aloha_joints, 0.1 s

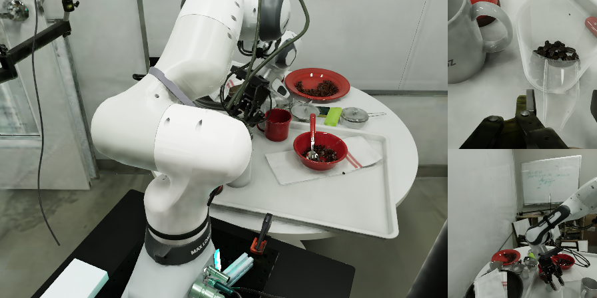R joints 5 59 -4 -76 23 91 20, 534 113 78, -65 31 -70, 44 90 -1, 47. Camera -423 -278 812, 72 32 -62, 40 -91 0
[0.094, 1.022, -0.070, -1.333, 0.405, 1.597, 0.342, 0.56]

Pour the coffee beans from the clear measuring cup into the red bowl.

[0.106, 0.979, -0.072, -1.422, 0.402, 1.663, 0.307, 0.57]
